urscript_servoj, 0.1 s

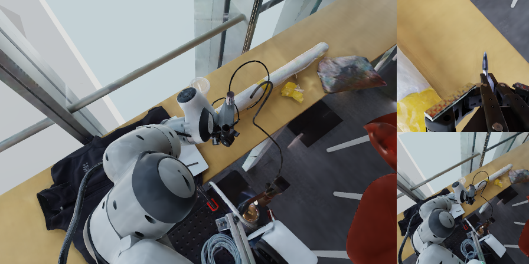R joints 17 66 -43 -104 31 143 -88, 488 -329 65, -29 -33 -90, -78 63 2, 6. Camera 231 -21 967, 34 -24 -91, -57 -82 0
servoj([0.3002, 1.1496, -0.7581, -1.8125, 0.5388, 2.5023, -1.5349])
rq_move(237)

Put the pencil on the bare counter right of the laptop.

servoj([0.2271, 1.1879, -0.7499, -1.7498, 0.5630, 2.4828, -1.5112])
rq_move(255)
